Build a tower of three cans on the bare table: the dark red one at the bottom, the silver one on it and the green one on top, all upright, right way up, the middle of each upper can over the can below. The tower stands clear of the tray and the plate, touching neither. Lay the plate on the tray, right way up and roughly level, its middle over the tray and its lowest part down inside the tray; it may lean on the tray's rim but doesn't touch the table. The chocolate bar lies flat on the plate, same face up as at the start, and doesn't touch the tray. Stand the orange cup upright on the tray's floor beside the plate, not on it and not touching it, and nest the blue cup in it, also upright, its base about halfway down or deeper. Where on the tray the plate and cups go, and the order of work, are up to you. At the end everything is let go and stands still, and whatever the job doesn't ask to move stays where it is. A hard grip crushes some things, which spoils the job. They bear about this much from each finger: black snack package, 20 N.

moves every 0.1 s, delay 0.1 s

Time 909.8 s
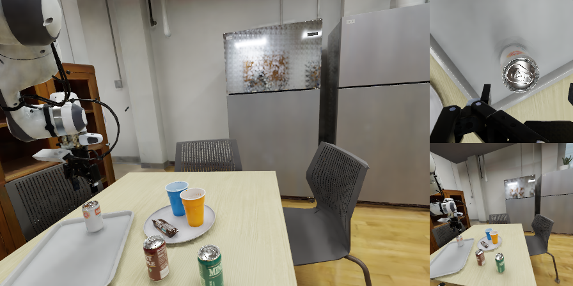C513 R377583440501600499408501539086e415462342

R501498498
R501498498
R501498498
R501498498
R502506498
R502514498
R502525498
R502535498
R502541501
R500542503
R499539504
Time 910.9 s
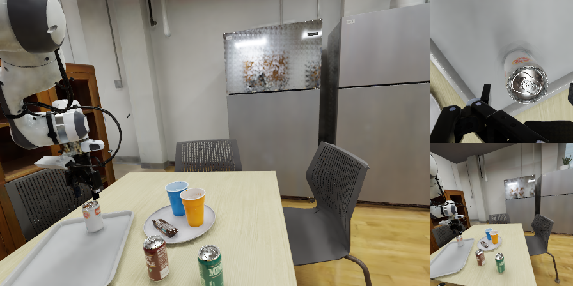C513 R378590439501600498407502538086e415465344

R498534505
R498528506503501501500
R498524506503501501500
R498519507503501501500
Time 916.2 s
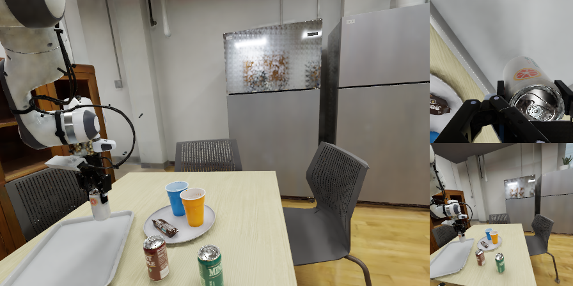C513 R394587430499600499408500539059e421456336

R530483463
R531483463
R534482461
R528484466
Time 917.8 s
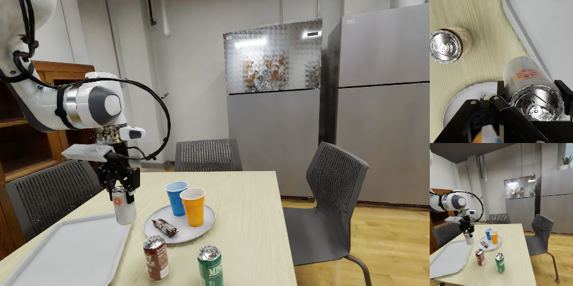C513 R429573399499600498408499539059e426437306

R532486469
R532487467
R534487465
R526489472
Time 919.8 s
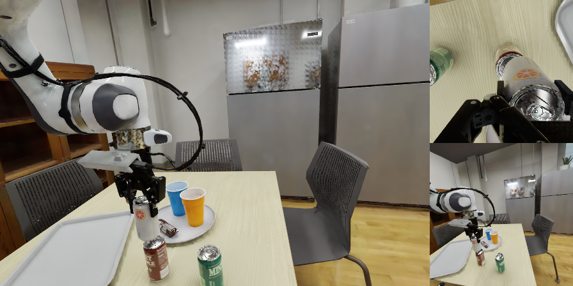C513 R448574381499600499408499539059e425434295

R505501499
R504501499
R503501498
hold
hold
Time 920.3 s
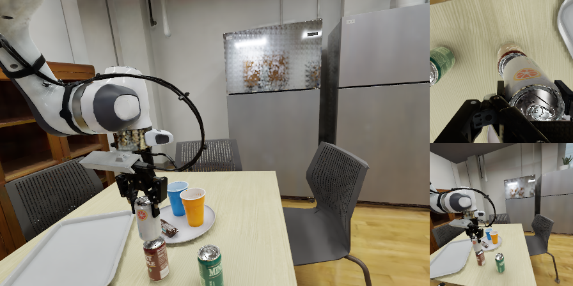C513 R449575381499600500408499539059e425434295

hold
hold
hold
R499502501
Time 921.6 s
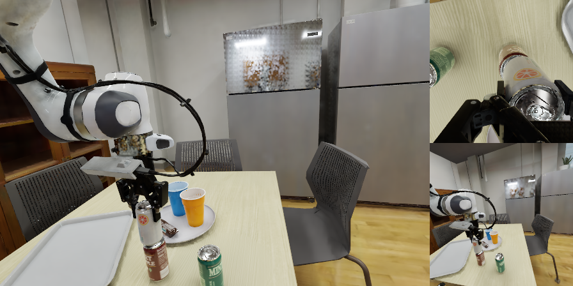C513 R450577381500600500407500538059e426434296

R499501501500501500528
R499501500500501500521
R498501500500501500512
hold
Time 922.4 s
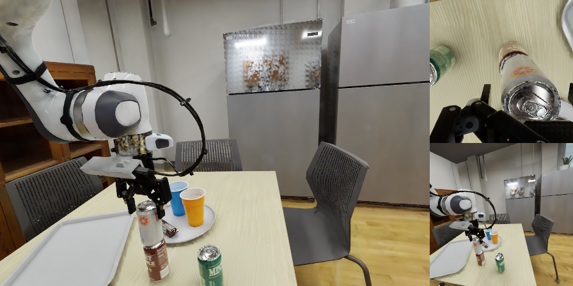C513 R449578381500600500408500538086e426434296

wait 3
R500492500
R500483500
R500470500
R500458499
R506453495
R512452492
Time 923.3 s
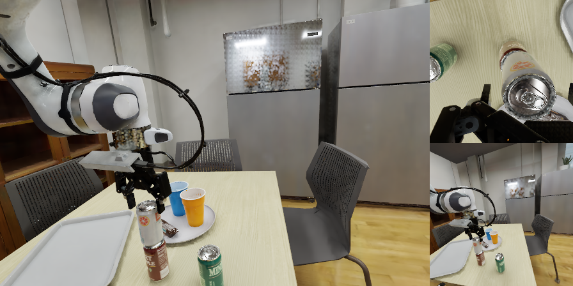C513 R450572381502600501408501538086e424434293

R524463487
R535474483
R542484480499499503500
R532490484498498503500
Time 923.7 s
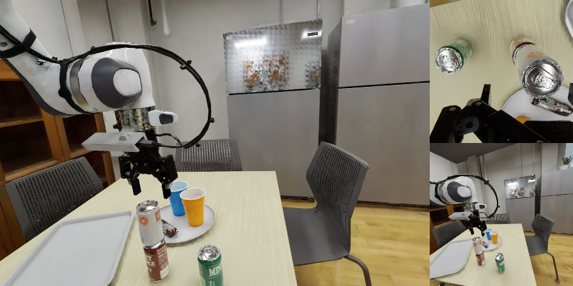C513 R457563379503600501408502540086e422433285

R532495484498498503500
R533498485499498502500
R540500483499498502500
R534500486499497502500
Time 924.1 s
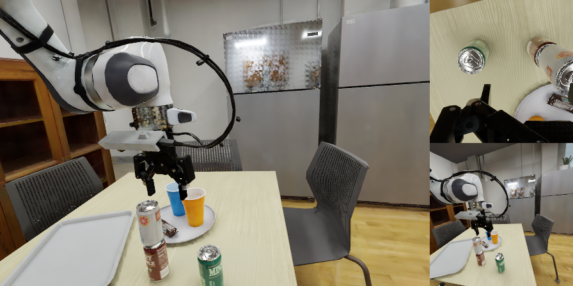C513 R469563373502600501409501541086e423433284

R535508487499497502500
R535515489499497501500
R540522490499497501500
R533519493
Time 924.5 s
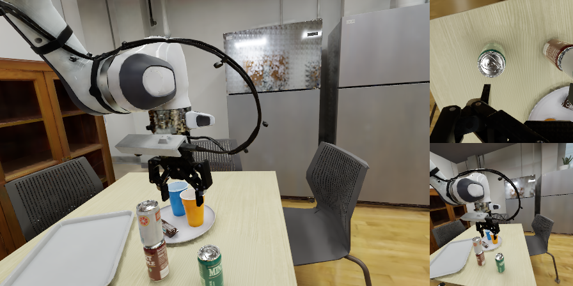C513 R478566369501600501409501540086e426433286

R527524496
R522525499
R518526500
R517524500
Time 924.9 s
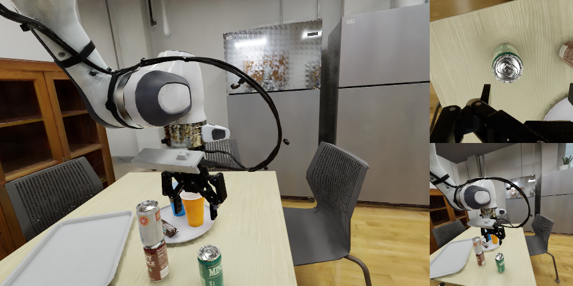C513 R483573367501600500409500540086e430434291

R516519500
R514515501
R512512502
R510510502
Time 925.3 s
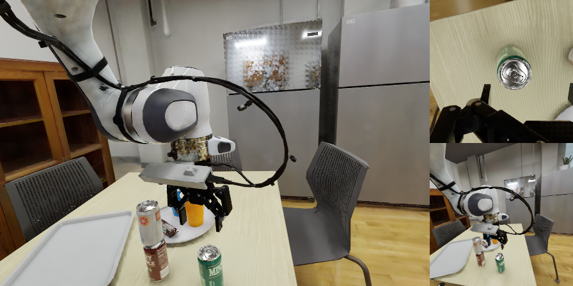C513 R485580366500600500408500540086e434435296

R509509502
R509508502
R509508502
R510507502
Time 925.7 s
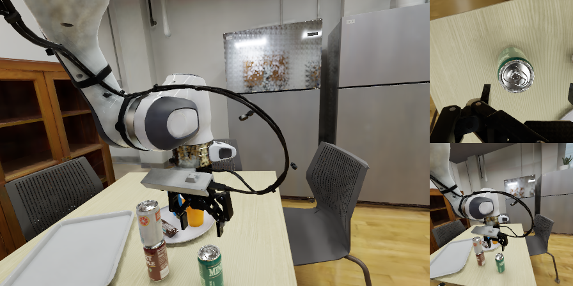C513 R485582366500600500408500540086e436436298

R509505502
R509502502
R509500502
R509499502
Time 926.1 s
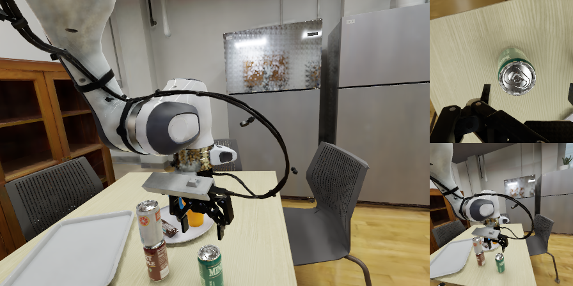C513 R485584366500600500408500540086e437437299

R509499502
R508499502
R507499501
R504500501
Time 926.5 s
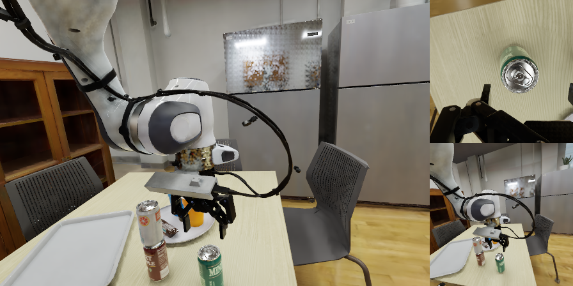C513 R487584366501600500408501538086e437437300

hold
hold
R497500500
R497499500
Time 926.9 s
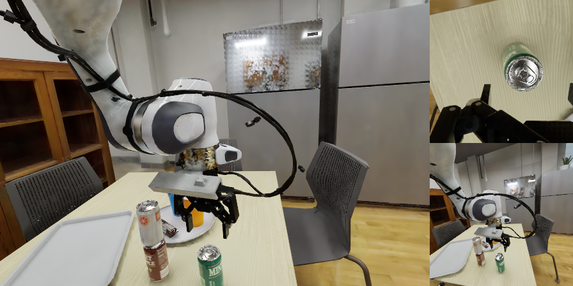C513 R488584366501600500407500538086e438437300

R497499499
R498499499
R498499499
R498499500
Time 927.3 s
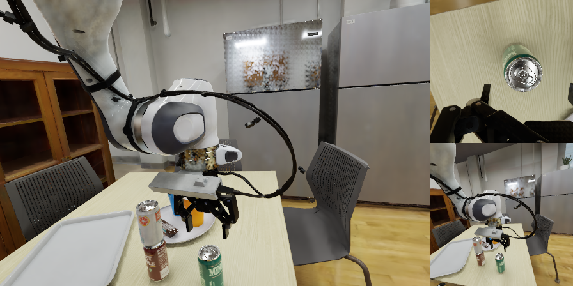C513 R488584366500600500408500538086e438437300

R498498500
R499498500
R499498501
R499506501
R499514500
R499525500
R500535501
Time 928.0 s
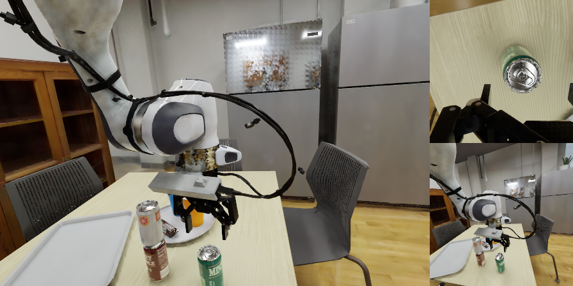C513 R487585366499600499408500538086e439438302

R501540502
R501542503
R501538504
R502534505
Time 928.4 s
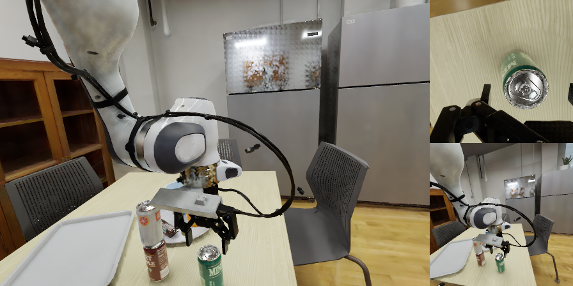C513 R487595365499600499408500538086e443441308

R503529505
R504525505
R504519505
R504515505
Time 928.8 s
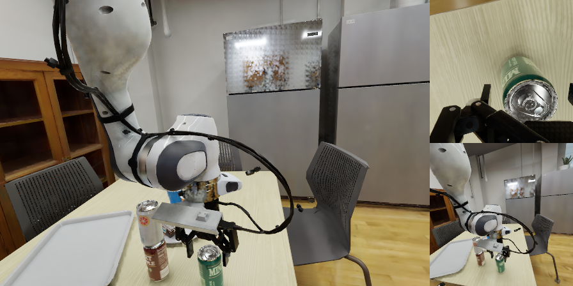C513 R487601365499600498408500538086e446444312

R503510505
R503507504
R503506504502500499460
R502505503502500499460
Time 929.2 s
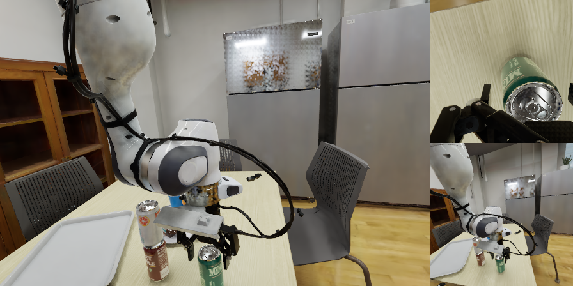C513 R487603366499600498408500538085e447445314

R502505503502500499460
R502505503502500499460
R502505502502500499460
R501504500501500499460
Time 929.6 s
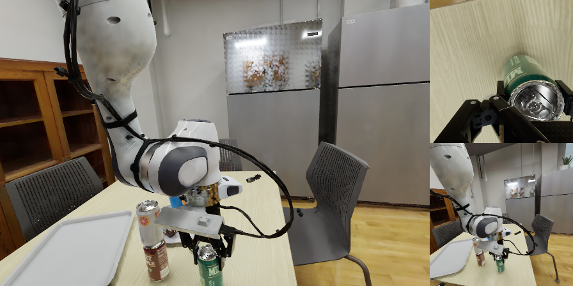C513 R487604367500600500408500538059e448446315

R501504499500500499460
R500504498500500500460
R500504498
R500504498
R500504498
R500504498
R500500498
R500495498
R499485498
R499475498
R499462498
R499450497
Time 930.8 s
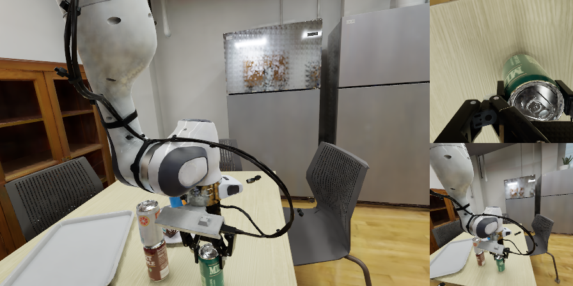C513 R488603367500600501408500538059e447445314

R498454496
R497463494
R496475492
R495484490
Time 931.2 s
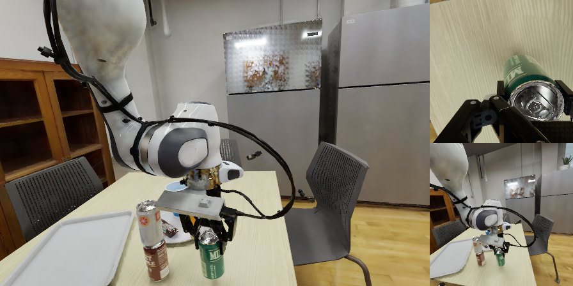C513 R489594369500600501408500538059e444442309

R495488490
R496488491
R498487493
R499489495
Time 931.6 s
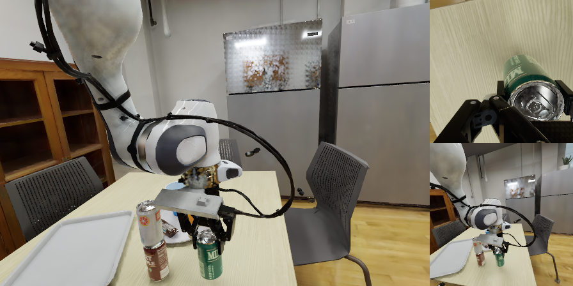C513 R487593367499600500408499538059e442440307

R501492497
R501497498
hold
R501503501
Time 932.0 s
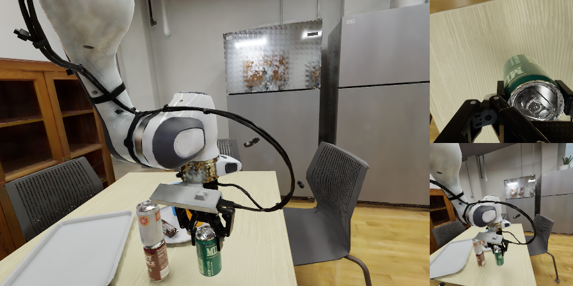C513 R487590366500600500407500538059e441439304

R501503502
R501503502
R501503502
R501503502
R501503502
R501503503
R501502503
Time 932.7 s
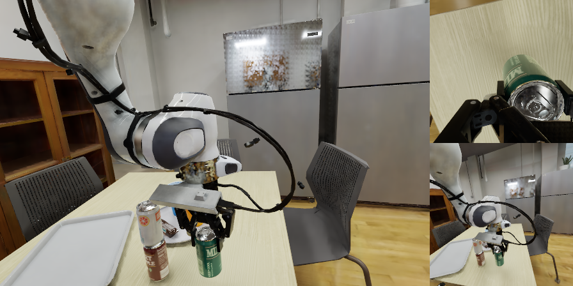C513 R487590366500600500408500538059e441439304

R501501503
R502500504
R502500504
R501500503
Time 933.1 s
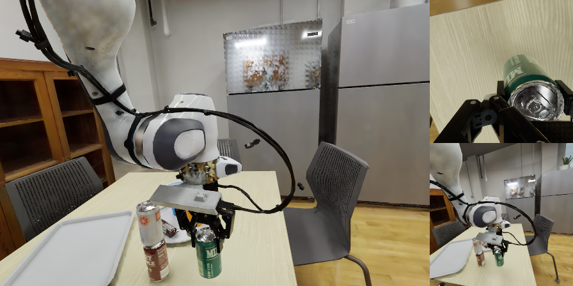C513 R487591366500600500408500538059e441439305

hold
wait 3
R500491500
R500482500
R497462501
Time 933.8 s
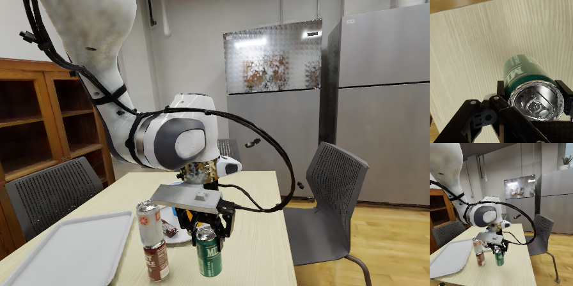C513 R488591367500600500408500538059e441439304

R493442500
R485425500
R478415500
R466415502
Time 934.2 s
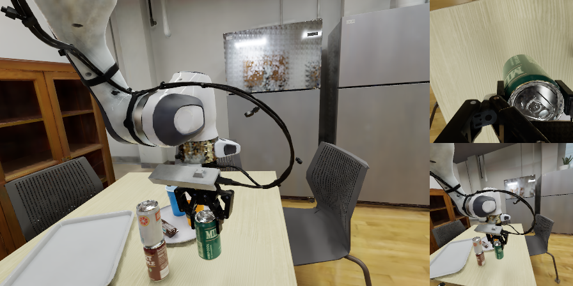C513 R487578369500600500408500538059e435436297

R458419504
R447430508
R440438511
R441452511
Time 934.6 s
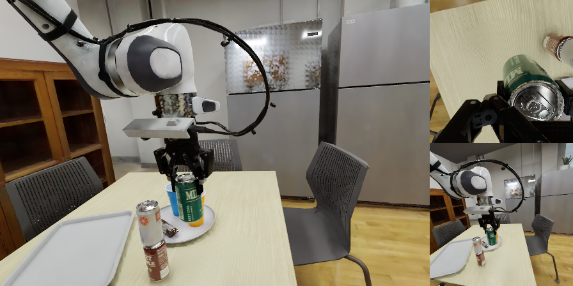C513 R475553374501600501408501538059e423433282

R445463510
R452472508
R459481507
R464487506
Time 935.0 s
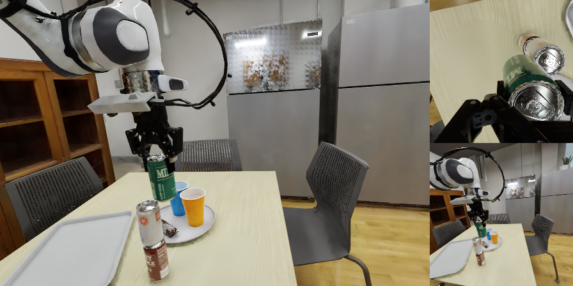C513 R461544378502600501407502538059e418432276

R468492505
R475494503
R482499500
R487503499
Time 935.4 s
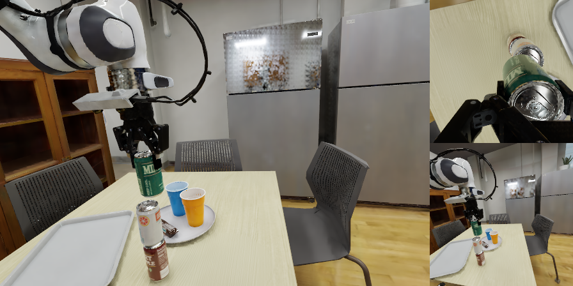C513 R455543380502600501407502538059e417433275

R490506498
R490509498
R490508498
R491509498
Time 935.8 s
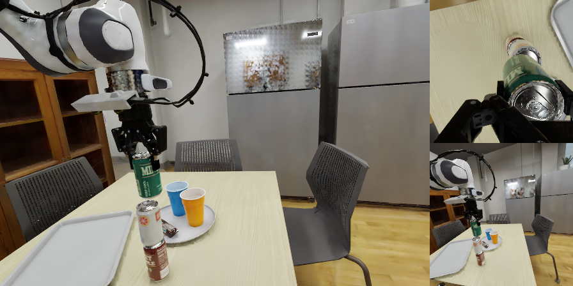C513 R454545380502600500408502538059e417432276

R491510499
R492511499
R492510499
R492507499
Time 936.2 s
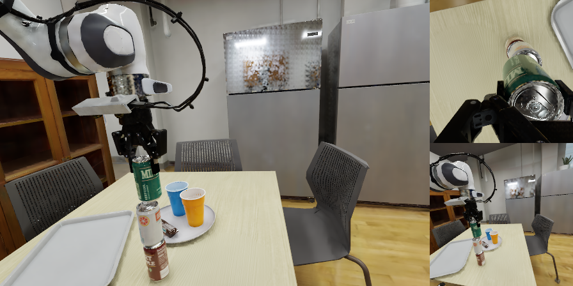C513 R453547380501600499408502538059e418432277

R492505499
R493503499
R493502499
R493502499
